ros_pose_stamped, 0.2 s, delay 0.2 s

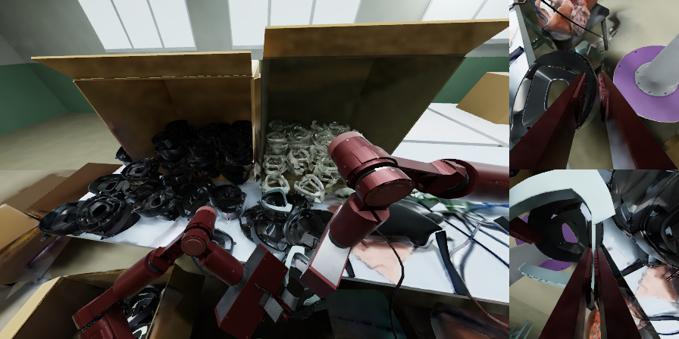R 432 -150 878, 0 -1 -100, 76 -65 1, 1. L 350 -64 800, -27 -64 -72, -74 62 -26, 12. Base. Camera 320 -1 1305, 74 2 -67, 1 -100 -2
right_pose: {position: {x: 0.4317, y: -0.1496, z: 0.8776}, orientation: {x: 0.909, y: 0.417, z: -0.001, w: 0.005}}
right_gripper: {position: 0.0015}
left_pose: {position: {x: 0.3496, y: -0.0636, z: 0.7999}, orientation: {x: 0.352, y: -0.858, z: 0.261, w: 0.267}}
left_gripper: {position: 0.0125}
base: {forward: 0.0000, left: 0.0000, turn_left: 0.000}

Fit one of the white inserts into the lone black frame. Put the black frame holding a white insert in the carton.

right_pose: {position: {x: 0.4181, y: -0.1370, z: 0.8250}, orientation: {x: 0.899, y: 0.436, z: 0.016, w: 0.032}}
right_gripper: {position: 0.0000}
left_pose: {position: {x: 0.3494, y: -0.0637, z: 0.8001}, orientation: {x: 0.353, y: -0.858, z: 0.260, w: 0.267}}
left_gripper: {position: 0.0000}
base: {forward: -0.0002, left: 0.0001, turn_left: 0.001}
